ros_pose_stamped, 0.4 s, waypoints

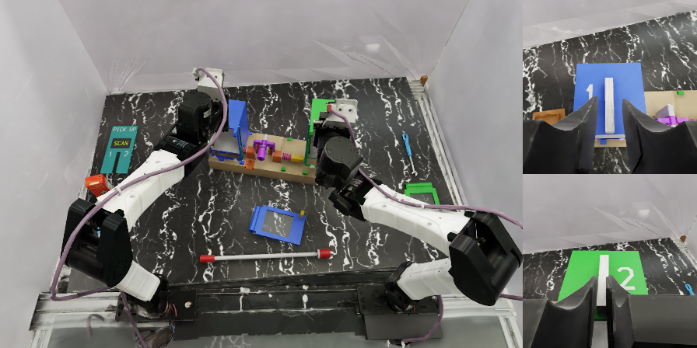R 369 -142 303, 99 -16 7, -16 -99 1, 10. L 445 130 254, 93 -21 -29, -22 -98 0, 24. Camera -184 18 967, 51 1 -86, -2 -100 -3
right_pose: {position: {x: 0.3685, y: -0.1421, z: 0.3025}, orientation: {x: 0.681, y: -0.052, z: 0.728, w: 0.061}}
right_gripper: {position: 0.0099}
left_pose: {position: {x: 0.4447, y: 0.1304, z: 0.2542}, orientation: {x: 0.798, y: -0.090, z: 0.592, w: 0.066}}
left_gripper: {position: 0.0238}

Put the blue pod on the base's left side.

right_pose: {position: {x: 0.3894, y: -0.1025, z: 0.3025}, orientation: {x: 0.663, y: -0.072, z: 0.741, w: 0.080}}
right_gripper: {position: 0.0000}
left_pose: {position: {x: 0.4367, y: 0.1326, z: 0.2562}, orientation: {x: 0.807, y: -0.088, z: 0.581, w: 0.065}}
left_gripper: {position: 0.0242}
